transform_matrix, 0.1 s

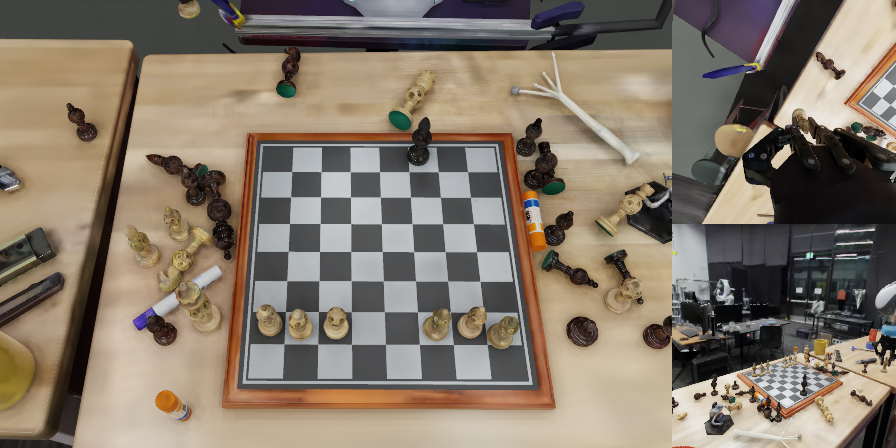R 234 -309 146, 1 0 -100, 87 50 1, 21. Camera 862 -104 693, -45 0 -89, 0 100 -1
matrix: -0.498 0.867 0.006 0.234 0.867 0.498 0.000 -0.309 -0.003 0.005 -1.000 0.146; gripper: 0.021

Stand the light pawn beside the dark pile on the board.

matrix: -0.500 0.866 0.008 0.246 0.866 0.500 0.001 -0.301 -0.003 0.007 -1.000 0.145; gripper: 0.000
